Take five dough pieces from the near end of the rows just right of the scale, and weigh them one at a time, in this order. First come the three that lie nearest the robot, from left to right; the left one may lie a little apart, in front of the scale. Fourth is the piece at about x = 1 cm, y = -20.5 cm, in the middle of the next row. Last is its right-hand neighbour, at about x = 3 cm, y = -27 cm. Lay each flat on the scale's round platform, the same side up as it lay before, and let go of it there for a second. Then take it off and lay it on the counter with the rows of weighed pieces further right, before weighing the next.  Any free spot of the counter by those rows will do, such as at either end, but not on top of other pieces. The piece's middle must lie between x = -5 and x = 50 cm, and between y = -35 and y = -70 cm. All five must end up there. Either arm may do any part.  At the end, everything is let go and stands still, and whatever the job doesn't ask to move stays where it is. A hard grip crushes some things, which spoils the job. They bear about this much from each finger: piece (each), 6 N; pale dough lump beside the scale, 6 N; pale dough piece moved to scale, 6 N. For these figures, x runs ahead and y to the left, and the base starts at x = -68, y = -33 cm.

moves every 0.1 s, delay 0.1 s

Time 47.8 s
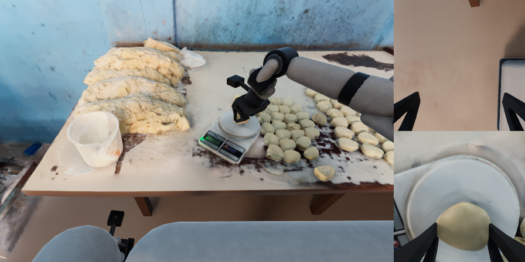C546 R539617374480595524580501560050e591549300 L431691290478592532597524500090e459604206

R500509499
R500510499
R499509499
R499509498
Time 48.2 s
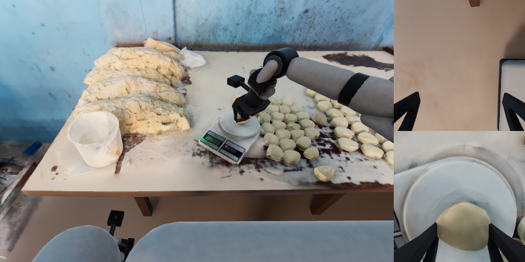C546 R540618375481595525580500560050e591550300 L431691290478592532597524500090e459604206

R499507498500501500525
R499505499500501500525
R499504499500500500515e499497500
R499503499e499496500
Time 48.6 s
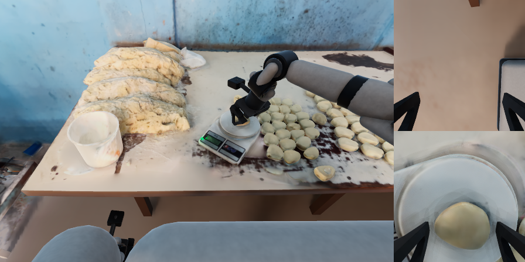C546 R540619375481595526580500560073e591550299 L431691290478592532597524500090e459604206

R500504498
hold
hold
hold
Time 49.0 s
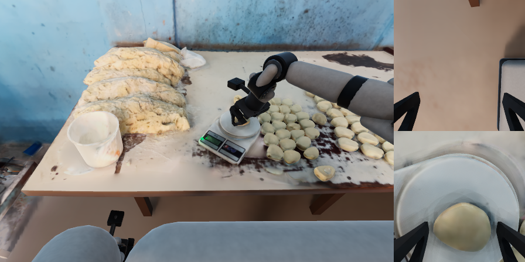C546 R540620375481595526580500560073e591550300 L431691290478592532597524500090e459604206

hold
hold
hold
hold
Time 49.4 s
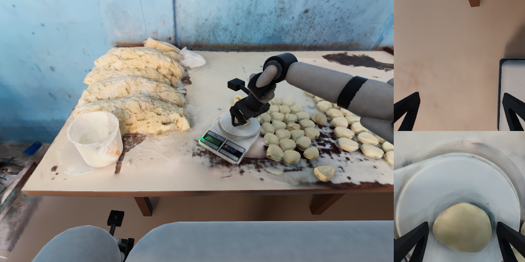C546 R540620375481595526580500560073e591550299 L431691290478592532597524500090e459604206

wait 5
R500500500500500500482
R500499500500500500482
R500499500500500500483
R500499500500500500494
